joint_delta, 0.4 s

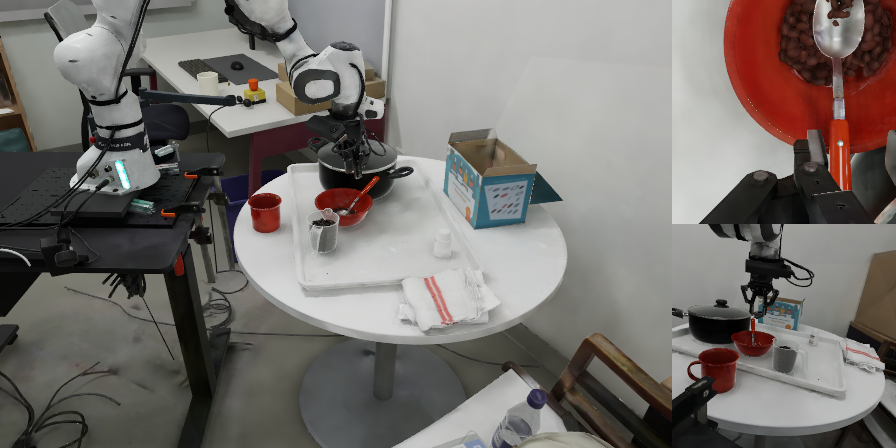R joints -12 31 15 -122 -12 157 -26, 590 55 143, 9 7 -99, -62 78 0, 37. Camera 570 -1215 767, -2 85 -53, 100 3 1

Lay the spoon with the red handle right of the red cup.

R428586537443511720431486
